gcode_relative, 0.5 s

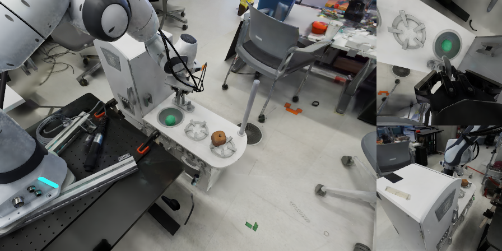R 678 77 152, -1 18 -98, -44 88 17, 24. Camera 101 -501 900, 47 41 -78, 67 -74 0

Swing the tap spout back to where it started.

G91 G1 X13.6 Y-16.2 Z-0.3 A-3.5 B-2.3 C19.1 S23.9
